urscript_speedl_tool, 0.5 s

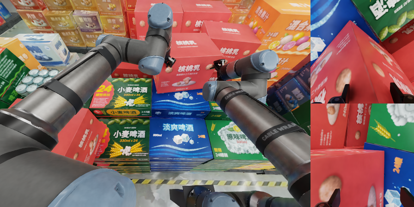R 345 495 529, -10 80 59, 13 60 -79, 87. L 51 422 554, 11 87 47, -80 -21 57, 62. Camera 1671, 2 83 56, 100 -2 0

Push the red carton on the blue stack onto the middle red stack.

speedl(in_tool([-0.011, -0.002, 0.003, 0.00, 0.02, 0.03]), a=5) # right
rq_move(0) # right
speedl(in_tool([-0.003, 0.010, 0.001, 0.01, 0.00, 0.03]), a=5) # left
rq_move(188) # left
